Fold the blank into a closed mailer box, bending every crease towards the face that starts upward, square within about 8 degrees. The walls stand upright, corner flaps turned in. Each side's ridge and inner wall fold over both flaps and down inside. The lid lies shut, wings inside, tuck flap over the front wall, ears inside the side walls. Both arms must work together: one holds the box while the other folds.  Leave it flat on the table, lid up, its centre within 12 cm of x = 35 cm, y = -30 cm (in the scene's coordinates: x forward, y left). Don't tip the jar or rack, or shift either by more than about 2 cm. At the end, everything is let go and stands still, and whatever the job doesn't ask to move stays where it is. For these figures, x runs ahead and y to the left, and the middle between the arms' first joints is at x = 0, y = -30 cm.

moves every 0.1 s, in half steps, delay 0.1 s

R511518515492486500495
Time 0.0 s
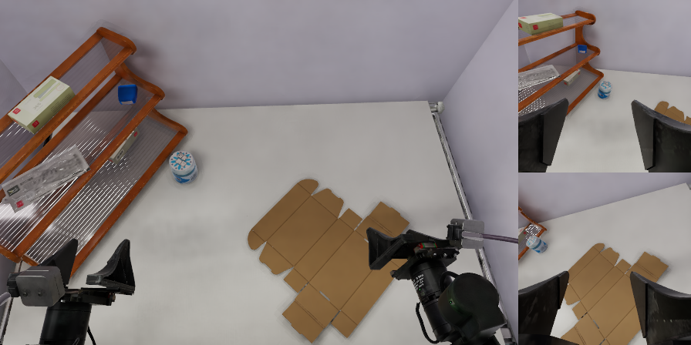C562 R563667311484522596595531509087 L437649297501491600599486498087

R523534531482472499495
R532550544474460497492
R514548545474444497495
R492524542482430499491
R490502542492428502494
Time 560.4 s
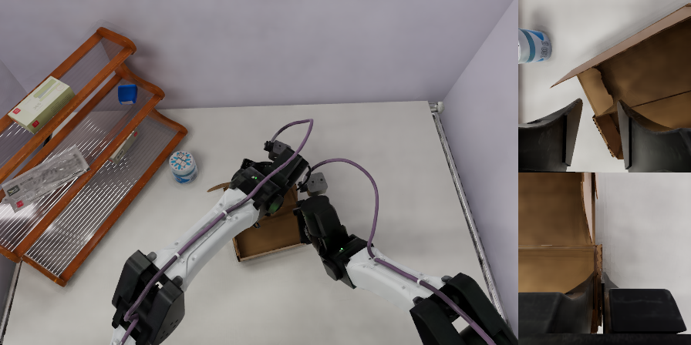C562 R529722336480567572596500527008 L493708343481579558590537479049

L492502500505500518500
L494506500505500516500
L494508500505498516500
L494502502505498514500
L496500502505498512500
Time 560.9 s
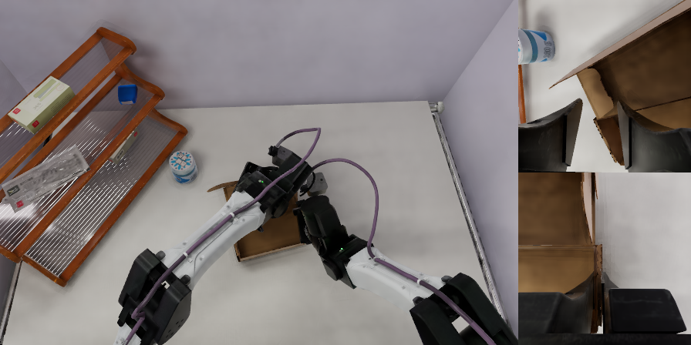C562 R529722336480567572596500527008 L492710343475577559587545478049

L498494500506500508500
L498488500506500506500
L498488500504500506500
L498488500504498506500
L498488500504500504500
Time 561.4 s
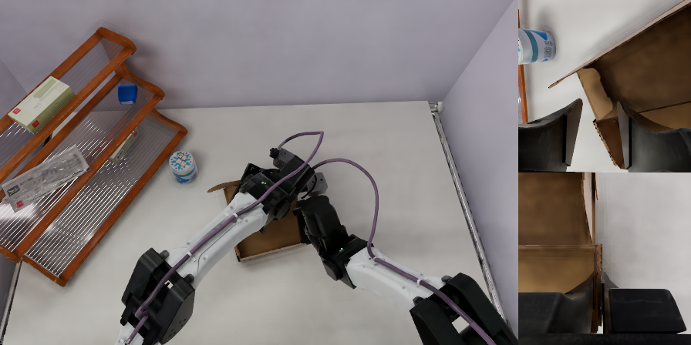C562 R529722336480567572596500527008 L492711343473576559585547478049

L498492500
hold
hold
hold
hold
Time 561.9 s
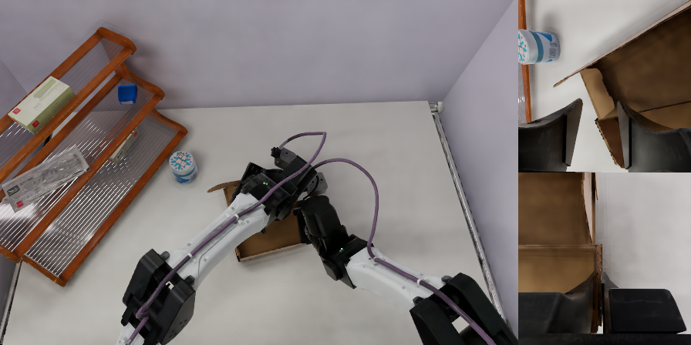C562 R529722336480567572596500527008 L492710343472575560585549479049

L496502498
L496504498
L494506498500502500500
L496506500
L496498502
L494490500
L494480502504502496500
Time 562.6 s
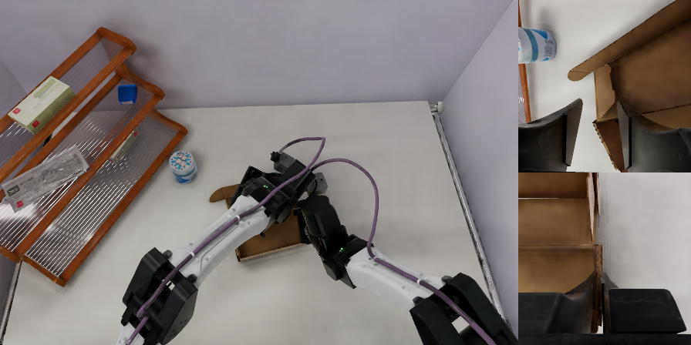C562 R529722336480567572596500527008 L491713342471575560583551477049

L496476498502502494500
L496472498
L496470498
L496468498
L494466498
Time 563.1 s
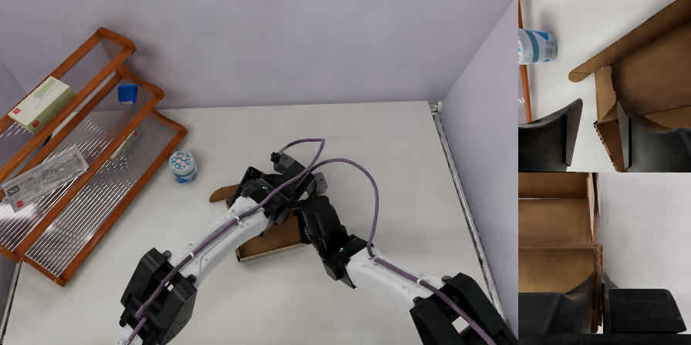C562 R529722336480567572596500527008 L491713342471574560583551477049

L494462498502500494500
L492460498502500494500
L490458498502500494500
L488458497502500494500
L488458497502498494500
L486458497502498494500
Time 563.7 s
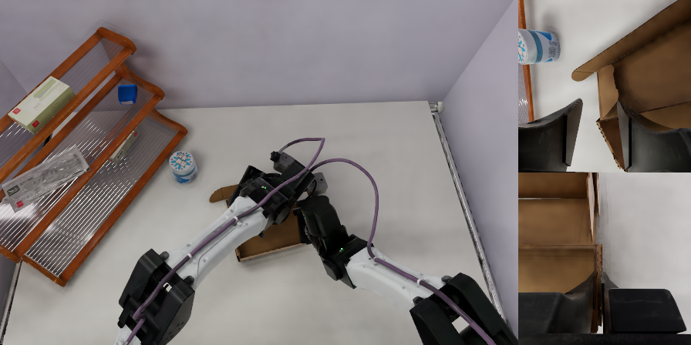C562 R529722336480567572596500527008 L491711342471574561583551476049

L482460497502498494500
L482460497502498494500
L480460497502498494500
L482462497502498494500
L484468497
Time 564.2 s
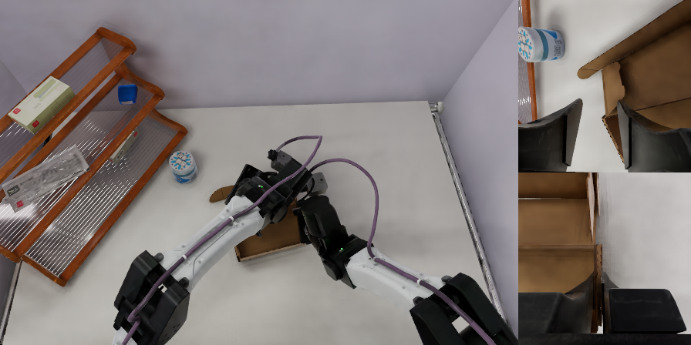C562 R529722336480567572596500527008 L489709342471574561583551477049

L488472497
L490474500
L490474500
L490474500
L492476500
L498482498
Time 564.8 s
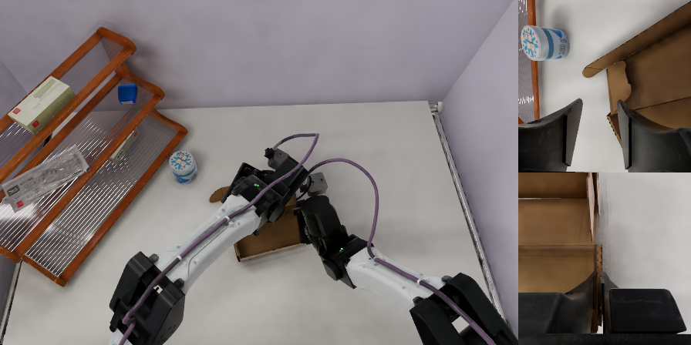C562 R529722336480567572596500527008 L488707342471574561583551478049

L502494496
L506506496
L504510496
L504510498
L504508498
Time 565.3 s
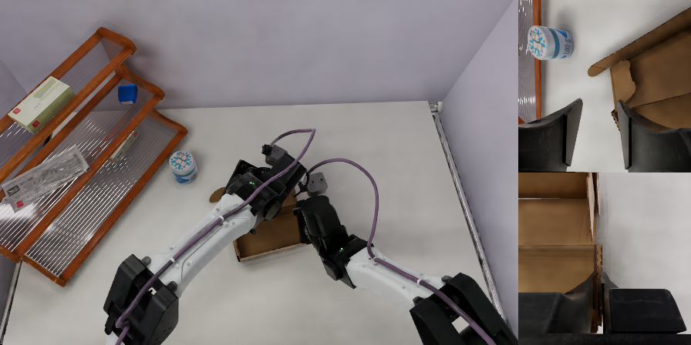C562 R529722336480567572596500527008 L487704342472574561584549478049

L502508500
L502508500
L502506500
L502506500
L502506500
L502506500
L500506500
L500506500
L500506502
L500506500
L500506500
L500506500
L500506502
L500506502
L500504502
L508510508488504493500
L517516517479508485500
L525516525471512477500
L523510529467512472500
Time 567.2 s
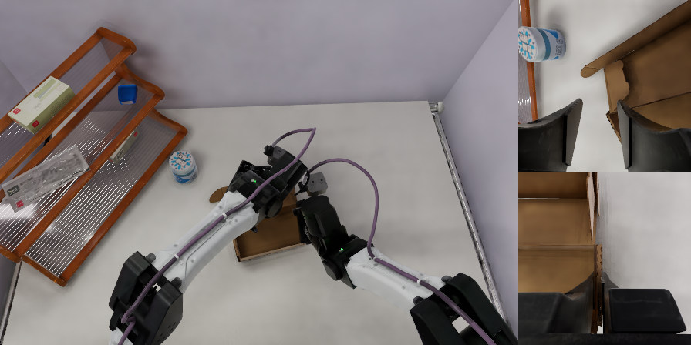C562 R529722336480567572596500527008 L489707343476578558585546474049

L521504525463514470500
L523504519461516470500
L518512499469516481500
L509518478476514493500
L502520462482512503500
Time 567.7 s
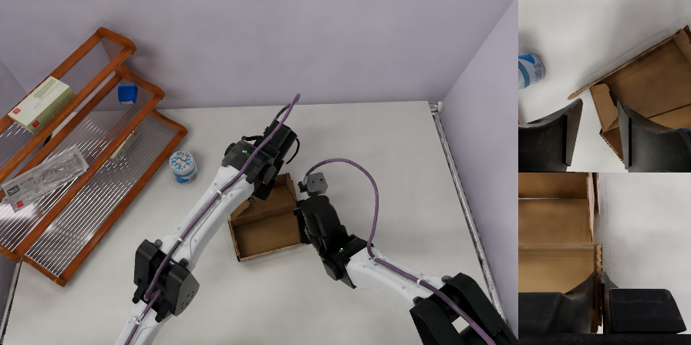C562 R529722336480567572596500527008 L493711351492589545589527464049

L503508474492510504500
L509500484500508504500
L512492491504508502500
L512478497508506498500
L508480494506504496500
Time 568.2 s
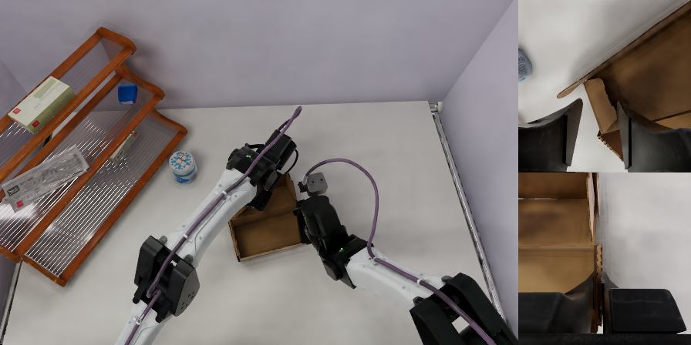C562 R529722336480567572596500527008 L491717347488591539586529459049

L504482492504504496500
L502482490504504496500
L500484490
L497486488
L495486488
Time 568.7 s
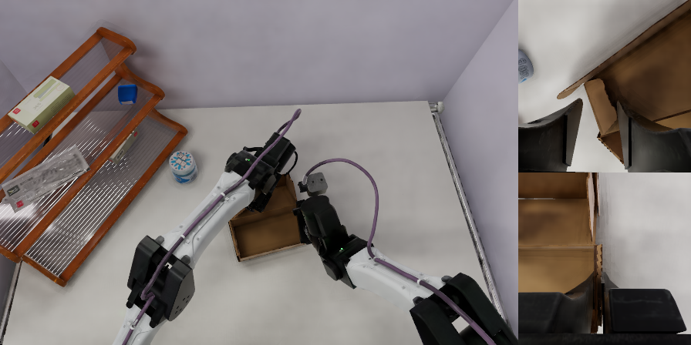C562 R529722336480567572596500527008 L491717347489590542586529459049

L491486486
L489486485
L485486483
L485484485
L487482485494502502500
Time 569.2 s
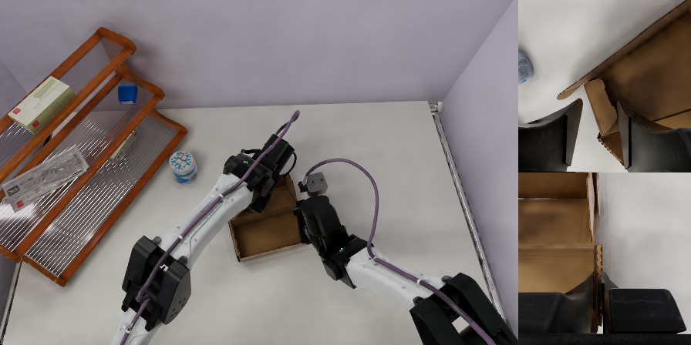C562 R529722336480567572596500527008 L491717347491589544586529459049

L487480485494502502500
L485476487494502502500
L484474489494502502500
L484472491494502502500
L482470491
L484470495
L488470501
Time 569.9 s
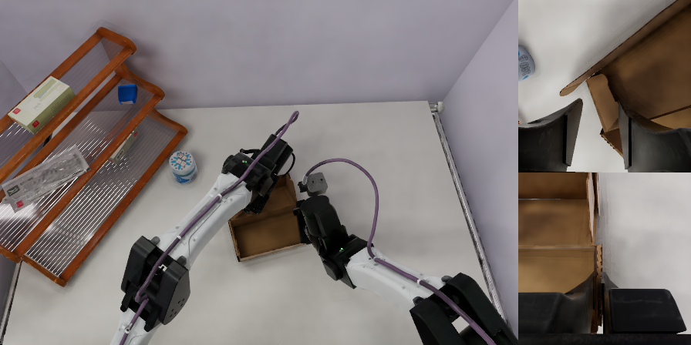C562 R529722336480567572596500527008 L490717345489590542586530458049

L488466503
L490464508
L490462510502500494500
L489460512504500494500
L489462512504502494500
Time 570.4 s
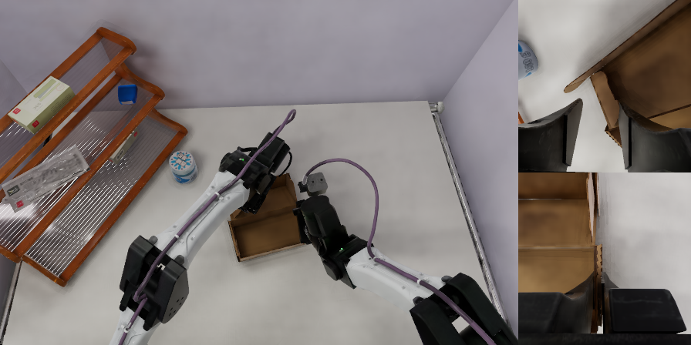C562 R529722336480567572596500527008 L488716345488591540585530457049

L490460510504502494500
L490458510504502494500
L492458508504500494500
L496458506504500494500
L498458506504500492500
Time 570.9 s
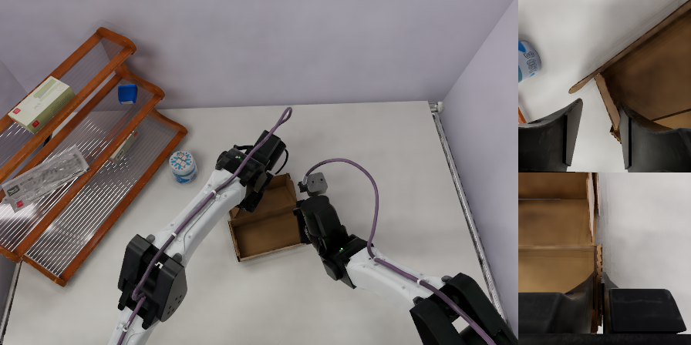C562 R529722336480567572596500527008 L486716346488591539585530457049

L500456506506500492500
L500456508506500492500
L500456508506500492500
L500458508506500492500
L502458506506500494500
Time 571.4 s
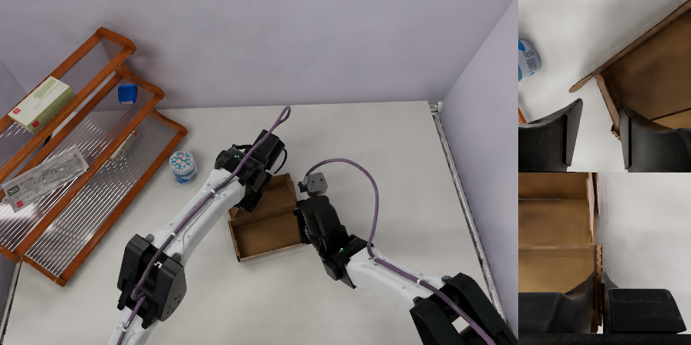C562 R529722336480567572596500527008 L485716346488592538585529457049

L504464504506502494500
L504474502506502496500
L502492500
L502508498
L500520498
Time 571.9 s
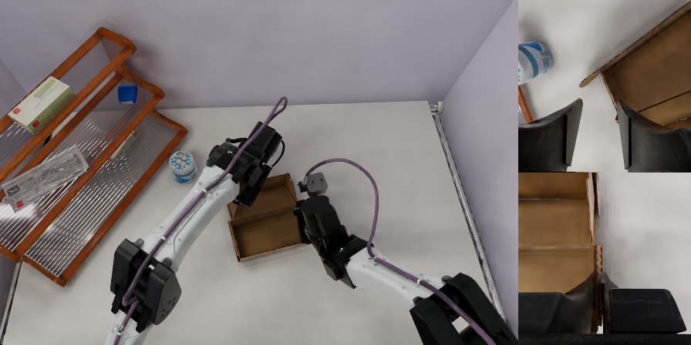C562 R529722336480567572596500527008 L486708347492590543586528458049

L500524498
L500522498
L502518500
L502516500
L502514500
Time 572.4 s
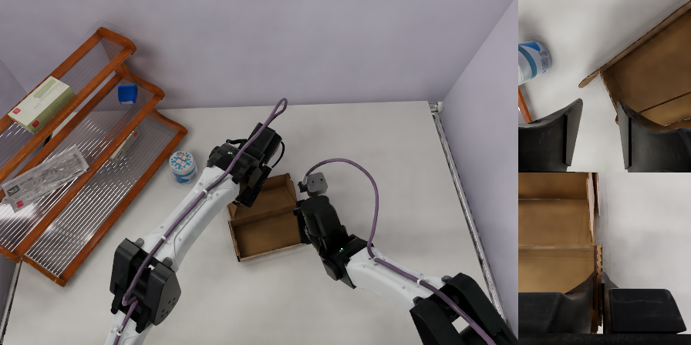C562 R529722336480567572596500527008 L486709347492590542586528457049

L500512498
L500512498
L498512498
L498510498
L498510500
L500508500
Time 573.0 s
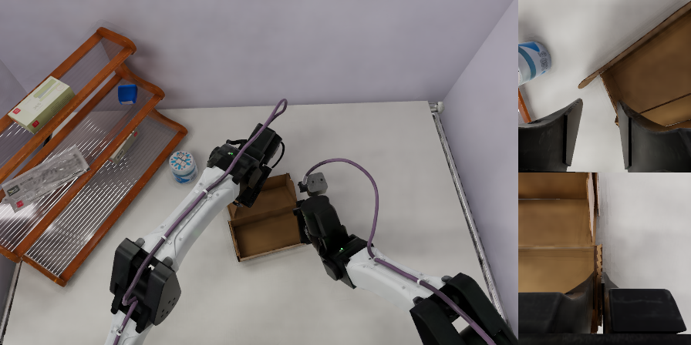C562 R529722336480567572596500527008 L486710347492590542586528457049

L500506500
L500504500
hold
L500496502
L500494502
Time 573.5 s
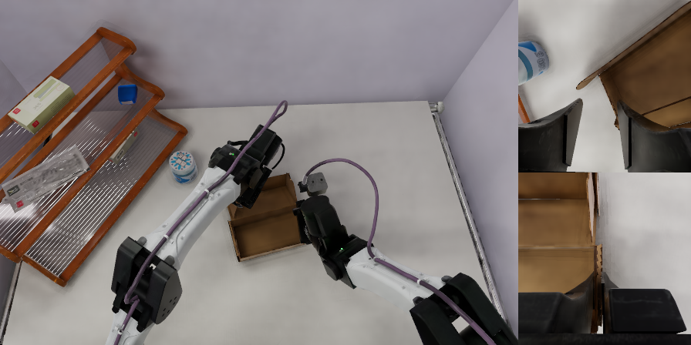C562 R529722336480567572596500527008 L486711347491591541586528457049

L496498500498486494500
L494500500496474490500
L492504500495462484494
L488504499495454480494
L484506497493448478493
L486504495493446476500
L490504496495446476500
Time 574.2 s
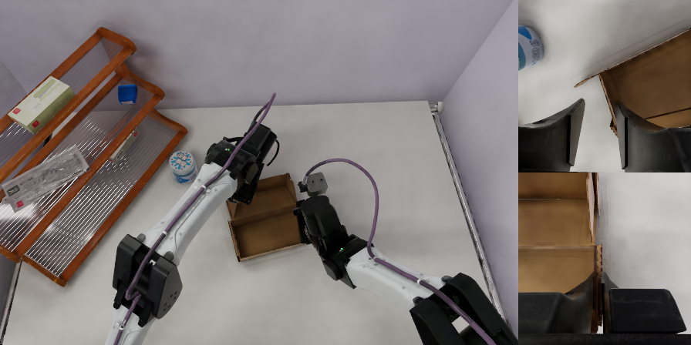C562 R529722336480567572596500527008 L484713347490592538593522472043

L492504494497446476500
L494506494501446476495
L492508492501446478495
L490504494503444478495
L494482504509444474500
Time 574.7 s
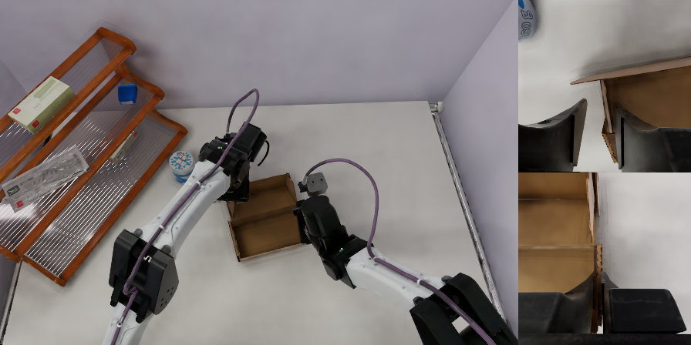C562 R529722336480567572596500527008 L482718345487594531599513502037

L498468510513458479486
L499460512513472483487
L503452512513482485491
L506450510513488487500
L504452506511492488500
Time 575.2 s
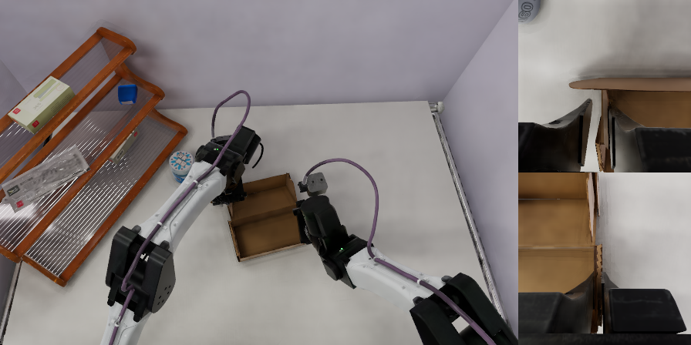C562 R529722336480567572596500527008 L481721345487595529598507521023

L502452506510494490500
L500452504508494490500
L500454502508494492500
L500456504508494492500
L498468502506496494500
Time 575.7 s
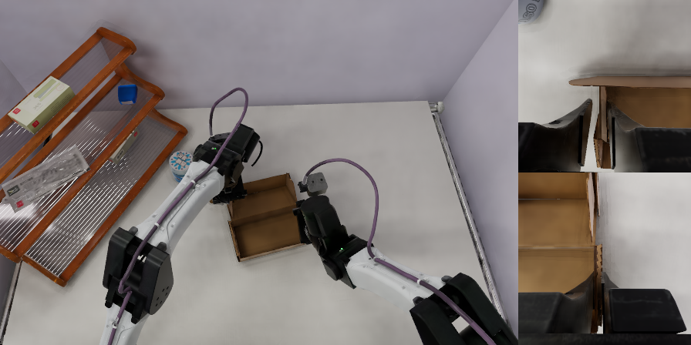C562 R529722336480567572596500527008 L482718346489594532597504523023

L500488500
L500506498
L500514498
L500514500
L500514500
L500514500
L500514500
L500514500
L500514500
L500512500
L500512500
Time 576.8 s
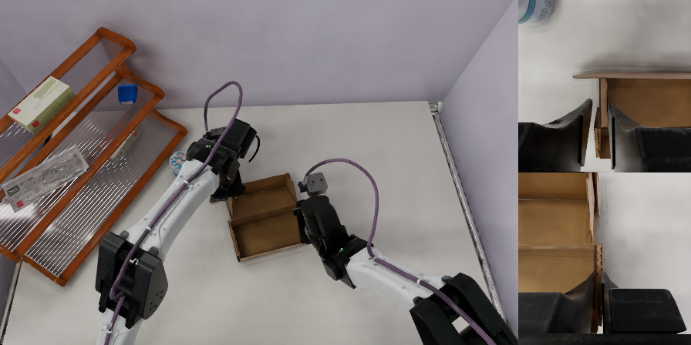C562 R529722336480567572596500527008 L482714346491593534597501525023

L500508500
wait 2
L500496500
L500496502
L500496502
L500496502
hold
L500498500
L498498498502496500500
L496500496502494500493
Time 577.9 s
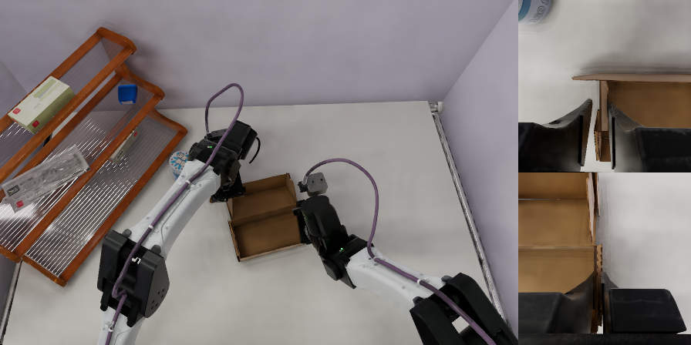C562 R529722336480567572596500527008 L482716346490594533597502525023

L494500494502494502493
L494498492502494502489
L496492496502494500493
L496488498504494500495
L496486498
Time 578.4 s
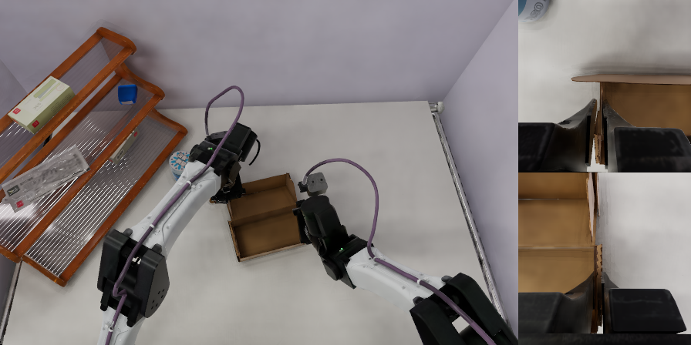C562 R529722336480567572596500527008 L482717346490594532597502525010

L496486498
L496486498
L498482500
L500478502
L500480502
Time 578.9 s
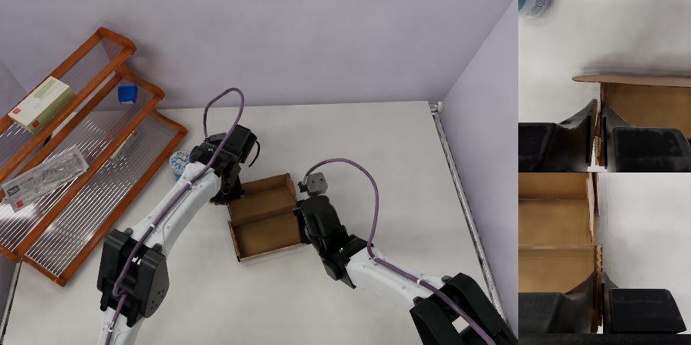C562 R529722336480567572596500527008 L481718345488594532596502528010

L500486502
hold
L500506498
L500508498
L500508498
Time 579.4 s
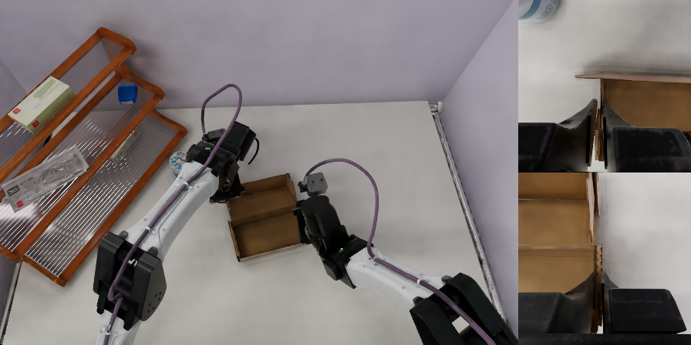C562 R529722336480567572596500527008 L481715346489593535596501528010

L500508498
L500508498
L500508498
L500508500
L500506500
L500506500
L502506500
L502506500
L502506500
L500506500
L500506500
L500506500
L500506500
L500506500
L500506500
L504506500
L506506500
L508504502
L510502504
L512496507
L514490507
L512488503
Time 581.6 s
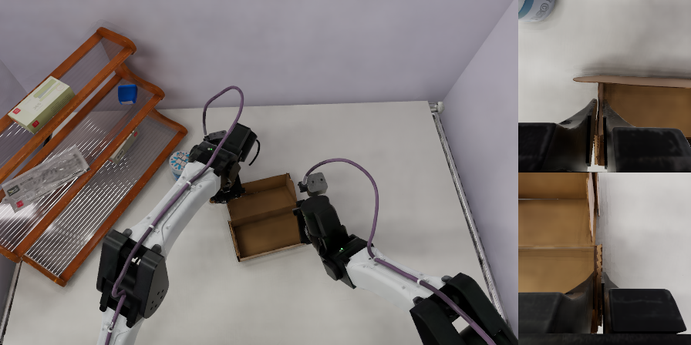C562 R529722336480567572596500527008 L481717346488593533596502528010

L508488498
L504492496
L504492496
L504492498
L504492498
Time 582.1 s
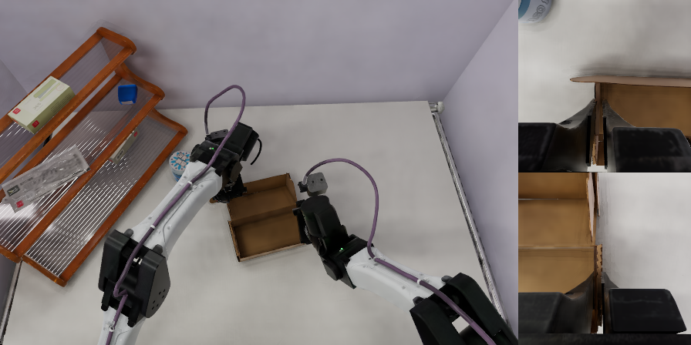C562 R529722336480567572596500527008 L482716347488593534596502528010

L502494500
hold
hold
hold
hold
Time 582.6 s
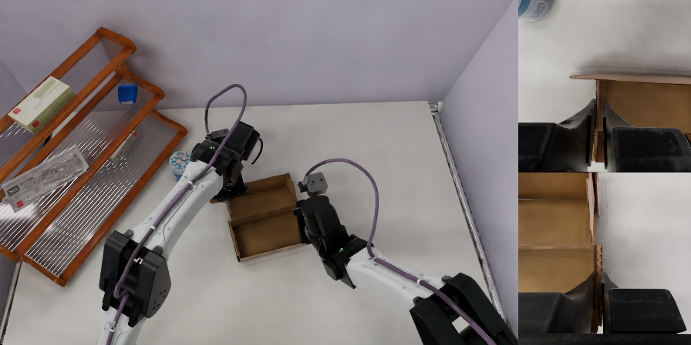C562 R529722336480567572596500527008 L483716346488593534596502528010

hold
L502500502
L504500502
hold
hold
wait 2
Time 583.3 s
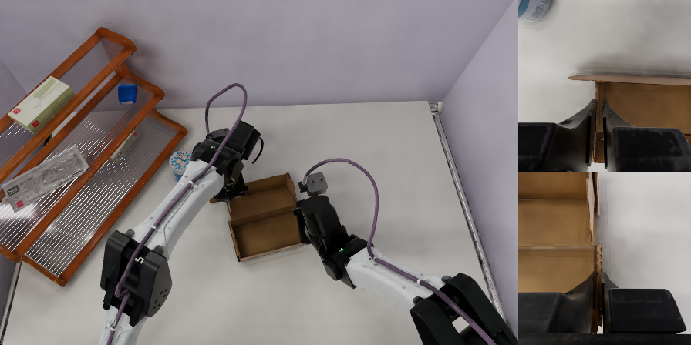C562 R529722336480567572596500527008 L483716347489593534596501528010

L498500498500502500509
L494500498500500500509
L494500498500500500507
L494500498
L494500498
L494500498
L494500498
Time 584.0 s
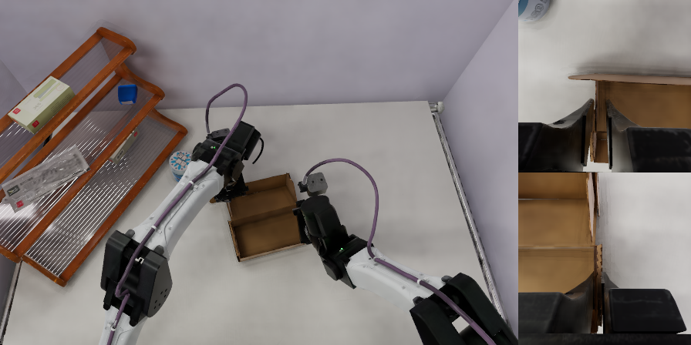C562 R529722336480567572596500527008 L483716347488593534596502528018

L496498498
L498494500
L502490502
L502486504
L502486504
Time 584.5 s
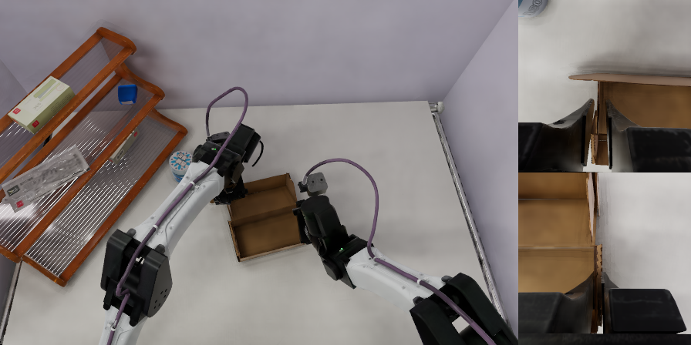C562 R529722336480567572596500527008 L483718346488594532596503528018

L502486502
L502486502
L500486502
L500490502
L500494500
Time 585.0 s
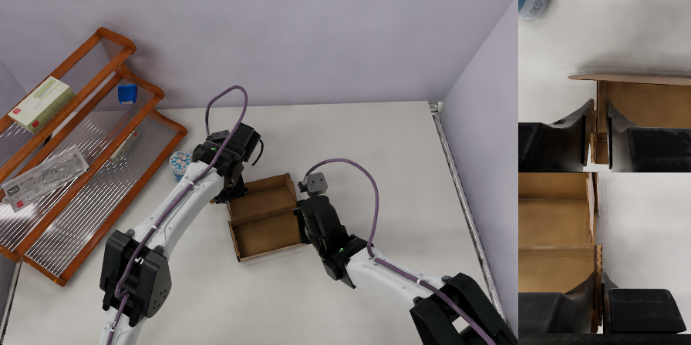C562 R529722336480567572596500527008 L483716346488594533596502528018

hold
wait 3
L496486510
L491472520498502500500
L489460528
L482466533494502502500
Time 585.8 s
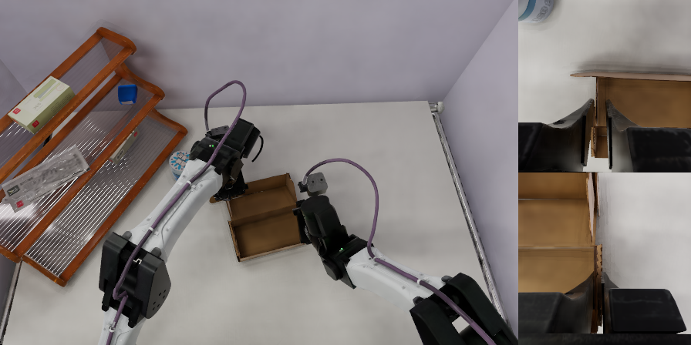C562 R529722336480567572596500527008 L483710348490592537596499528018

L463516516488502495494
L448556500485504487494
L439574485485506477491
L450532510506504464495
L470486543526504453489
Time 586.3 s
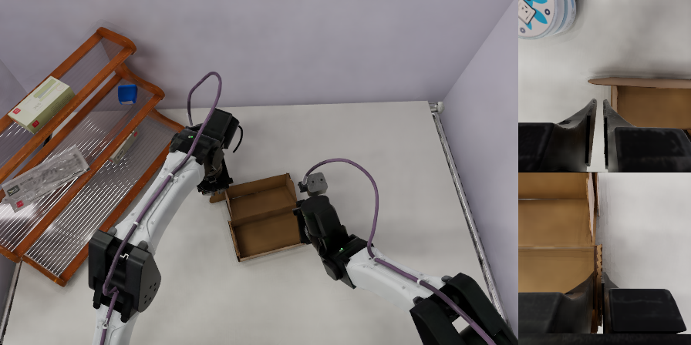C562 R529722336480567572596500527008 L474713348494595530596497529009

L482472553532506449494
L500492546528508459500
L512520535519508469500
L523540523511510476500
L525546515509510480500
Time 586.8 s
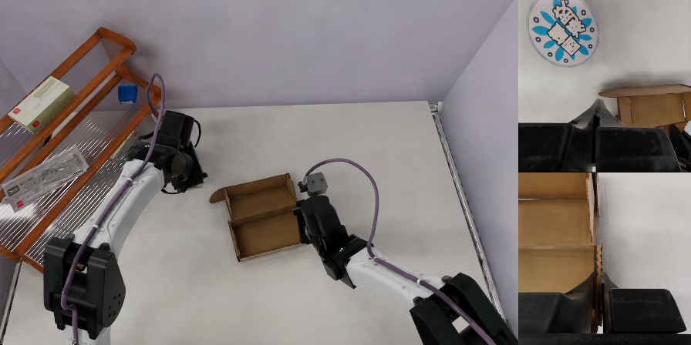C562 R529722336480567572596500527008 L466712353511590542592474530000

L523542515509508480500
L521542513509506482500
L515526515507504484500
L511522517507504486500
L509520516507502486500
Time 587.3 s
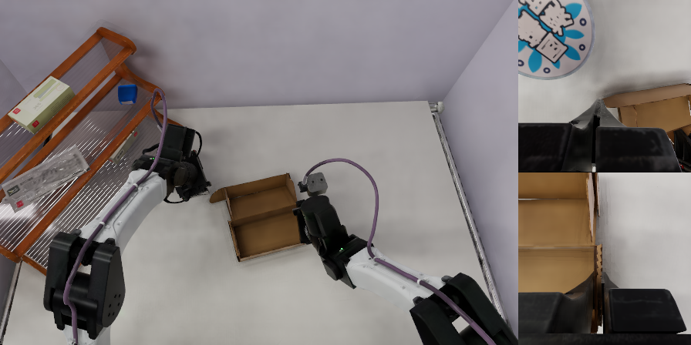C562 R529722336480567572596500527008 L469719353519588543591468526000

L507528512505502488500
L508528506503502488500
L508524506502502490500
L508524506502502490500
L508526504500502492500
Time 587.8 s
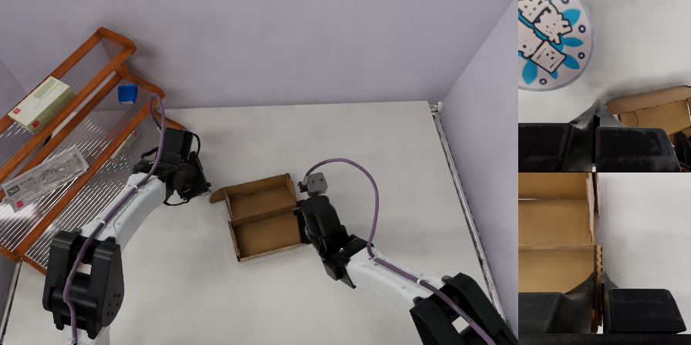C562 R529722336480567572596500527008 L469721354521586546590464525000

L506526502500502492500
L506522502500502492500
L506522500498502494500
L506516502498502494500
L506514504498502494500
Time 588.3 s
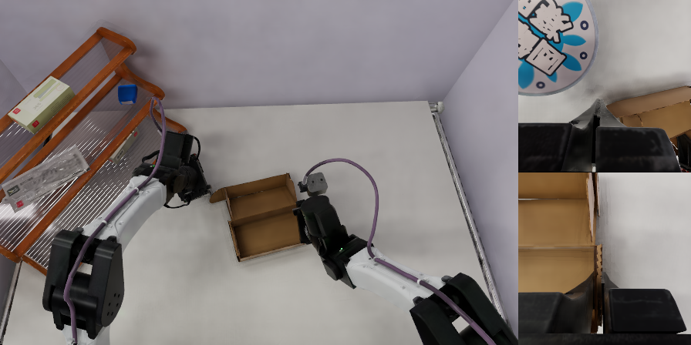C562 R529722336480567572596500527008 L470723353522586546590464525000

L506514504498502494500
L506514504498502494500
L504514504
L502514504
L502516502
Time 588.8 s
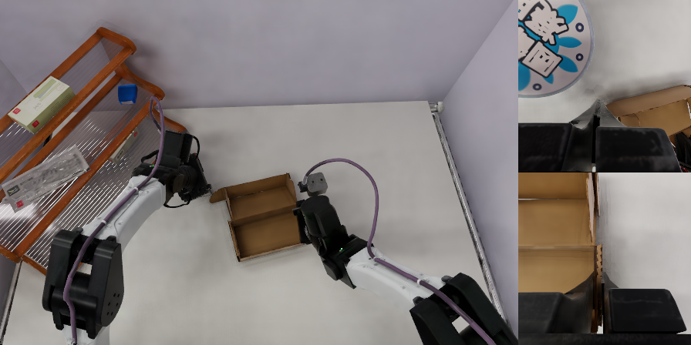C562 R529722336480567572596500527008 L470723354524585547589462524000

L502518500
L502516498
L500510498
hold
hold
